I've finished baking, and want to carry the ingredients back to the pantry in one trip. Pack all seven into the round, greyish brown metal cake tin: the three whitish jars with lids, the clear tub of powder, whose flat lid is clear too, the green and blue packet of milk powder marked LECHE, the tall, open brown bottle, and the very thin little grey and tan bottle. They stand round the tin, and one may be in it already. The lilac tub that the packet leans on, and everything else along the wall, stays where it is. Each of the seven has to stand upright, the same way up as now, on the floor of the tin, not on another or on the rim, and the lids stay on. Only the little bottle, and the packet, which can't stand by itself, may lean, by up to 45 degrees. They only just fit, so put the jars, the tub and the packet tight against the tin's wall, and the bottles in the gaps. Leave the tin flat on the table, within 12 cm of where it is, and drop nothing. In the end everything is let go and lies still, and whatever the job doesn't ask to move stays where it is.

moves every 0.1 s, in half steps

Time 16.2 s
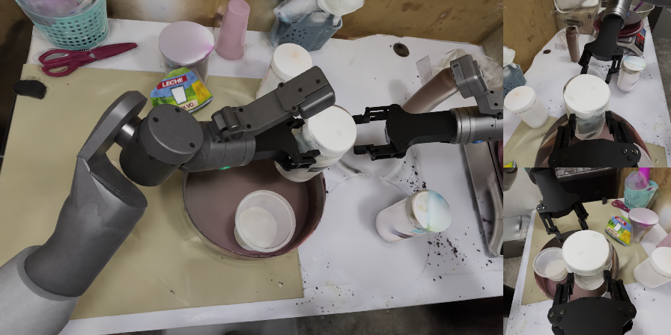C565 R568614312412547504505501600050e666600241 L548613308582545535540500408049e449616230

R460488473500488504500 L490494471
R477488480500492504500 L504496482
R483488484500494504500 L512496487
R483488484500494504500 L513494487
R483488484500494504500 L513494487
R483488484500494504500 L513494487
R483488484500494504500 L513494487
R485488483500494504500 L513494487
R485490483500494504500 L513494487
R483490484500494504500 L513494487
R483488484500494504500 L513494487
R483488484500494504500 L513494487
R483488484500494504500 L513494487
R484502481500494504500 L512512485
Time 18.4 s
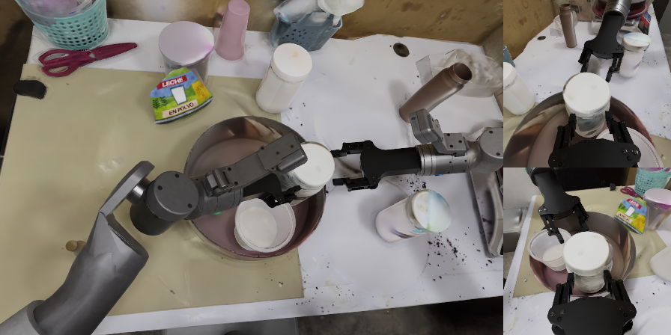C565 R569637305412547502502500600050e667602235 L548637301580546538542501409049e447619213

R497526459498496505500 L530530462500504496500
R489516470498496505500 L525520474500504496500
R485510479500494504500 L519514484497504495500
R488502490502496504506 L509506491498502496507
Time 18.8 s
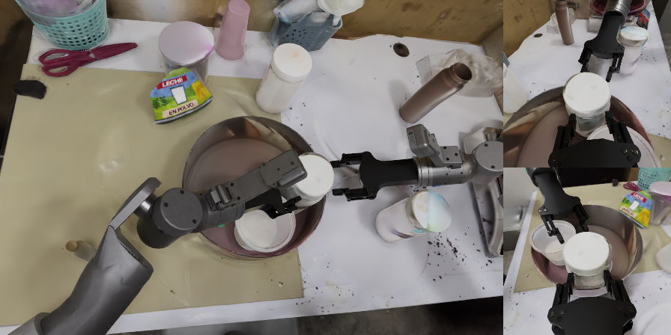C565 R570642303412547502502500600050e668601232 L550641298581545538542501409050e447619210

R495502494499498503506 L501506493497502499507
R503500492 L495506489498502501505
R510500493 L486506489
R510502497 L490502494
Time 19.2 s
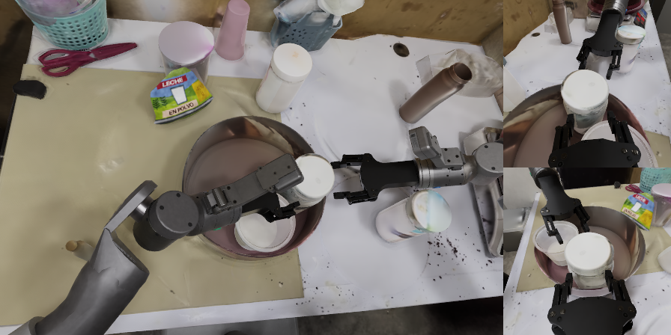C565 R571641301411545501501500600055e668601232 L549642297581545537541500409055e446618209

R507502501 L495500498
hold
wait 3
R507484501 L494482496
R513466500 L488466495
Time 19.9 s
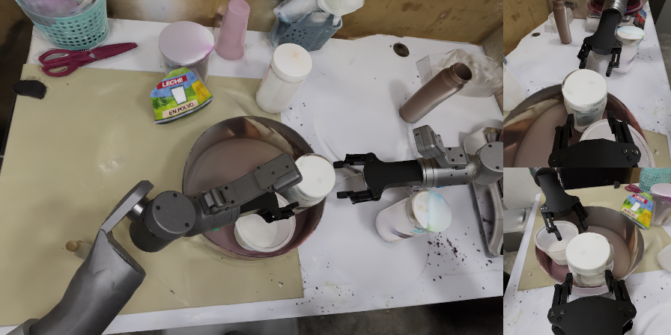C565 R572639301411545501501501600055e669600231 L548640296581545536541500409055e446618210

R514438506502504499500 L495438498
R513420512501506502500 L504420498500502504500
R527418536505516511500 L532410502499514512500
R544426556506526517500 L558412504499524516500
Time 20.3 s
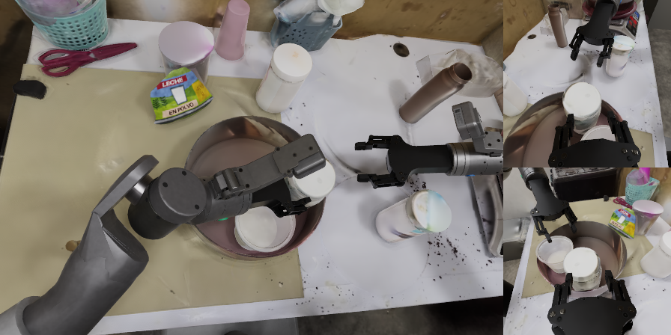C565 R577624307409540509510500600055e673593228 L551627295580552530536499407055e447616220

R568452551505540518500 L584426507500534518500
R582470539506548517500 L600446508501540520500
R577496506503540510500 L607470508502544517500
R554510486499528503500e509476428 L566486507502526508500
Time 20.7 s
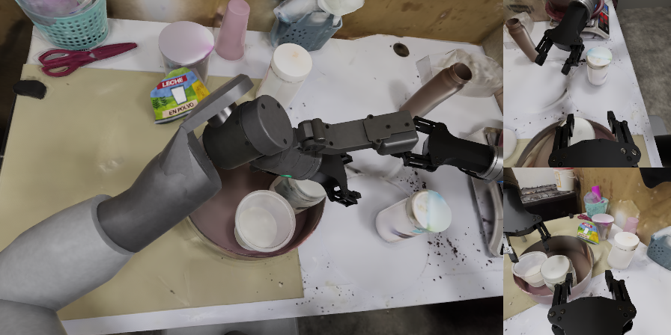C565 R591616314412528537538497593055e678581215 L569618295579561508510501400055e458609250

R565512478498534505500e482542384 L564494506502524508500
R587506456500548509500 L586500501501534506500
R599510430497552504500 L605498503502542504500
R591514409494546501500 L592512505500536500500
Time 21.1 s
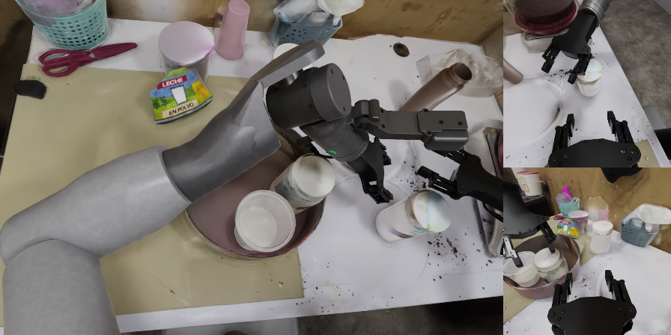C565 R608618304426526562564498577055e668589185 L586618295577562489485501401055e470602264

R584518404494542496500 L583516505498532496500
R576532401493538495500 L573532503496530496500
R569542402492536497500 L569542503497528495500
R559552412492530497500e382480409 L557552502497522495500
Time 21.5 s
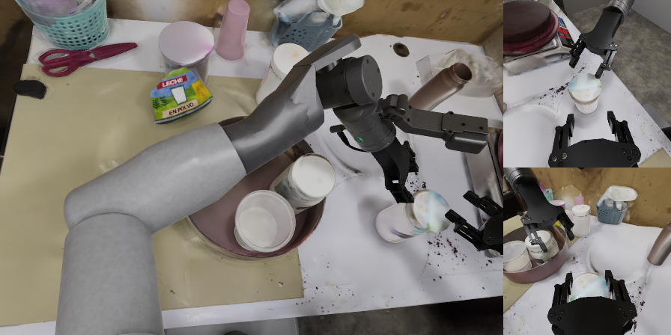C565 R623625285444531577581499559055e648584158 L600624295576558472464501407055e484599271

R549554419491524496500e386494434 L550554502496518496500e553486516
R533538445495518498500 L534544501496512497500e534482514
R524530463496514500500 L521534505500506500500
R511516481498506501500e466510490 L511516504
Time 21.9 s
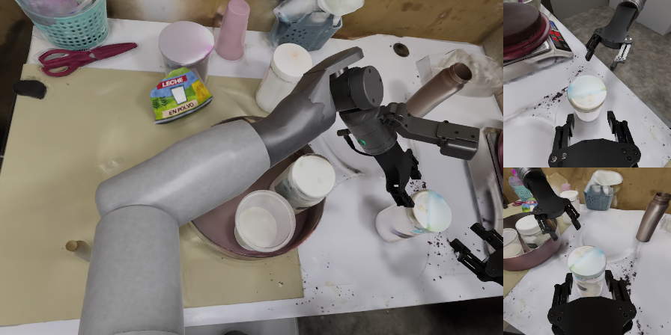C565 R628631275453534582587499550055e633582150 L606631295575556465457500410055e491597272

R505508493e479514497 L504506500
R504500503
hold
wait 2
R500518504 L504518496
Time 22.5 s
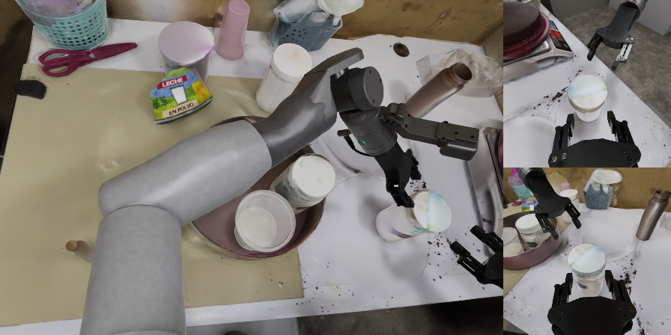C565 R629633274454534582587500549055e631585150 L607632295575556465457500410055e492598272

R497534508 L510534493
R491548513 L513550491
R488556520e496550518 L516558492
R483536524e496544518 L521540487e513500500
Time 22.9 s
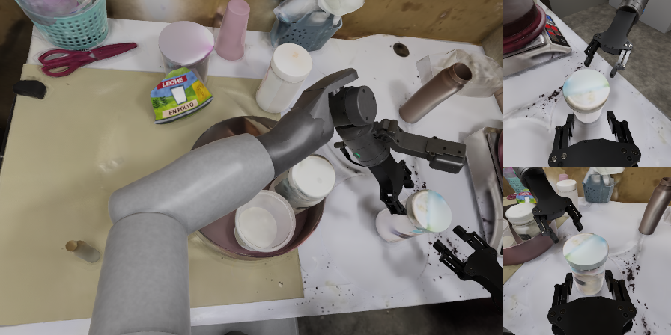C565 R628642277454535582587500549055e632591152 L610641293575556464457500410055e494600271

R481512525 L524518486e513490504
R482498518501498502495 L518502486500504500495
R481490512503496501495 L514496484499504498495
R483472506503496501494 L510474484499504498494
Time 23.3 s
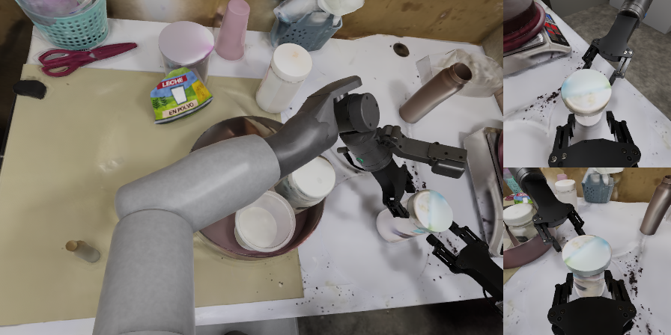C565 R627643280455535582588500548052e632594154 L612643293575556465458500409052e495599272

R482452505504496503494 L509454482499504498494
R461426515504486503495 L483428488498496496495
R439414526503476501495 L456416493498488496500
R419412539504468500507 L433414500500480496500e403488491
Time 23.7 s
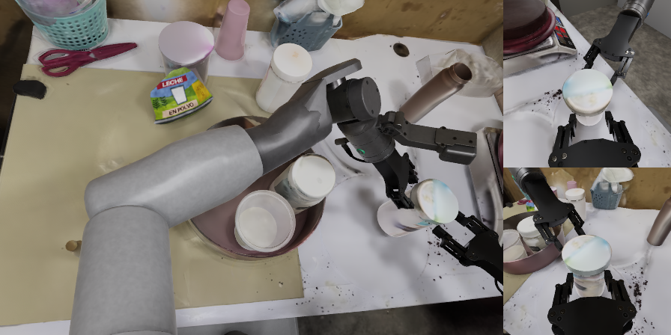C565 R620632283447536577583502556052e637592156 L605631295578556472466499406048e486597272

R410418543506466499500 L421418504500476496500e398492480
R404422549507462501500 L418426510501474497500
R406424554505460502500 L420430514501472497500
R413436567504458500500 L428442525500470496500
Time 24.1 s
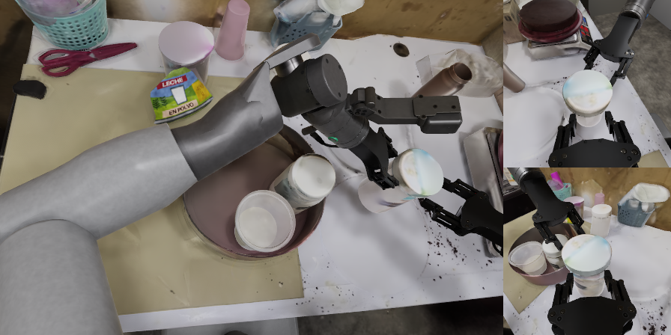C565 R605619293431535563568502574052e654597172 L587618302582556491489500401048e468596266

R421448574504456500500 L436452537500468496500
R434466578503458501500 L452468542500470496500
R445476577503460501500 L464478543501472497500e485522479
R451484572503464501500 L471484540499474498500e495524482
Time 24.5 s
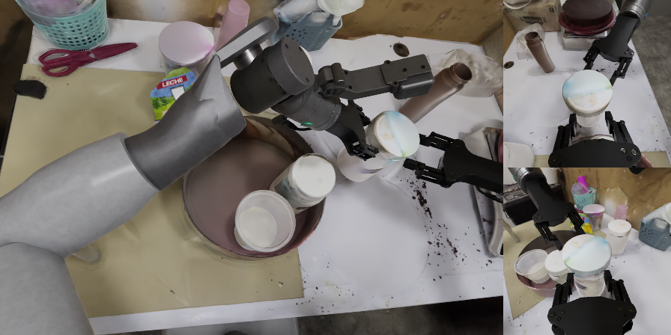C565 R594615310417535543547502588051e672596204 L575614313582557512514500401048e460599261

R455484566503466501500e530464644 L476486537500476496500
R456488556503470501500e502492624 L480488531500480496500
R457486553504472503500 L482490527500480496500
R448484549504470503500 L475490522500478496500
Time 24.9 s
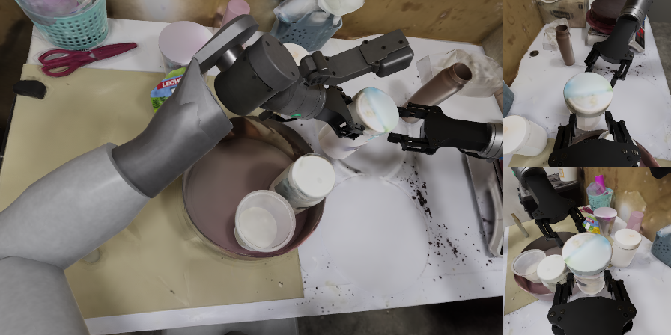C565 R589615320411536529531501595051e674593226 L570613321579556525530500404048e460602258

R439482547503470505500 L467492519501478497500
R421482540503466505500 L450492512501474497500e475516468
R410482534503462505500 L438494507498470496500e470518459
R388482510503462505500 L418496483499470498500
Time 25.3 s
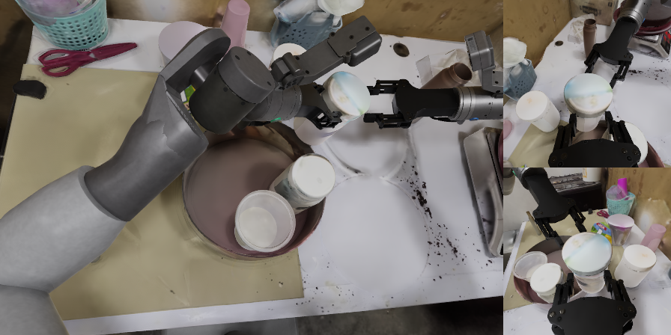C565 R574615330407535506507502600050e660601249 L556612326571556543552500414048e455607250

R375482487504464503500e438496585 L403496464501470497500
R376486467502466504500e448490566 L405496450501474497500
R384490458501470502500 L410496447501478497500
R412490464502476504500 L436498458501484497500e449486430
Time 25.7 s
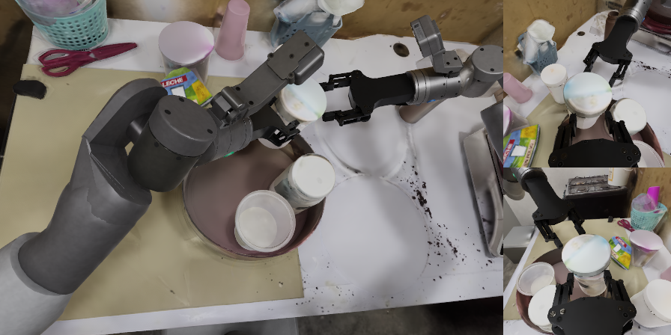C565 R553614326407535489488501599050e650601262 L536612318562555556567499426048e447612233

R435492470501482502500 L458498470499490498500e452470450
R463492481499490503500e490488516 L483498484
R481492485499494503500e502488508 L498496492
R491492487502494504500 L509494495
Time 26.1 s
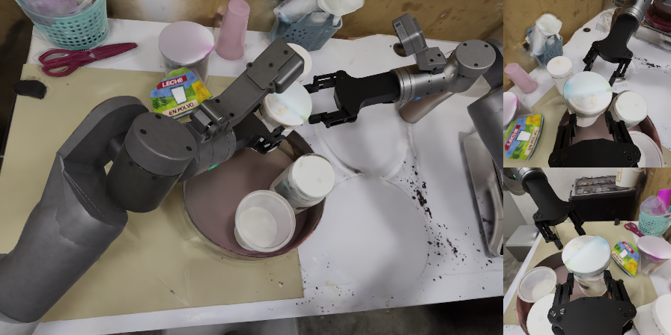C565 R548614324407535485484501599050e648600265 L531613316560556558570499428047e441608228

R489492488 L509494495
R489492488 L509494495
R491494487 L509494495
R491494487 L509494495
R489494488 L509494495
R489494488 L509494495
R489494488 L509494495
R489492488 L509494495
R489492488 L509494495
R489494488 L509494495
R487508484 L508512494
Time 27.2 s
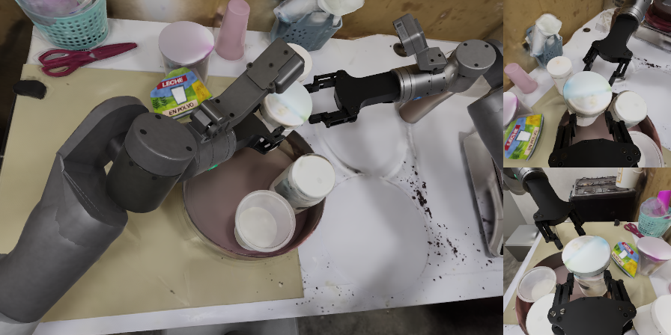C565 R548614324407535485484500599050e648600265 L532613316560556558570499428047e441608228

R486520482 L509530491
R486550480 L508558489
R485570483e496508496 L509572491e479484472
R494576483e498506496 L519578493e491494482
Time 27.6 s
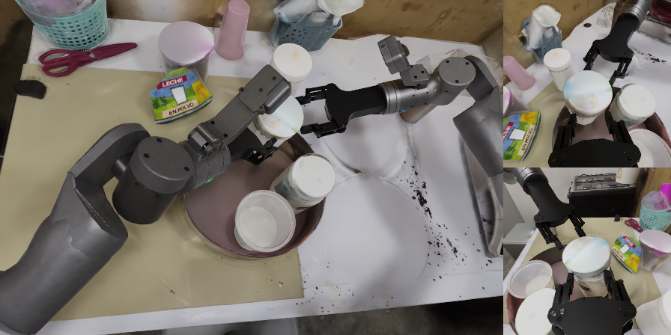C565 R548625324407534485484500599050e647602264 L531625316559555559570500429047e439607223

R507570483 L530572494
R518554486 L545556495
R523546488 L552544496
R520538490 L547532499
